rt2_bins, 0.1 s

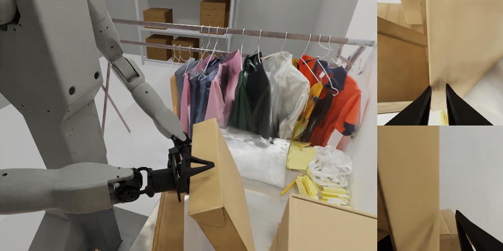R 586 -137 376, 91 41 10, -10 -3 99, 52. L 479 118 77, 61 -77 -20, -13 16 -98, 22. Base. Camera 677 -579 830, -26 78 -56, 95 32 0

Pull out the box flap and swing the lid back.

0 139 131 133 128 130 128 120 128 128 128 128 128 128 194 128 128 128
